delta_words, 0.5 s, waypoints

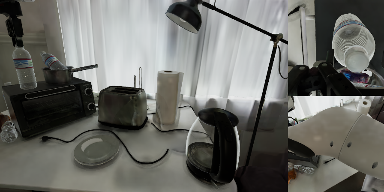R -539 7 662, 1 100 -2, -76 2 64, 61. Camera 403, 1 33 95, 100 -2 0

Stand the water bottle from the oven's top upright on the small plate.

R right 4 down 2 tipaway 1 tipleft 1 close 45
